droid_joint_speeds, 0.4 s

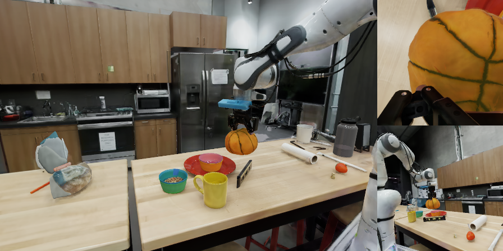R joints 5 -8 -8 -131 -1 124 81, 493 -30 187, -1 1 -100, 99 11 -1, 70. Camera -43 649 451, 79 -57 -24, -59 -81 -1

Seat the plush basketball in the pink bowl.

[0.06, 0.57, 0.10, 0.73, 0.06, -0.16, -0.27, 0.66]
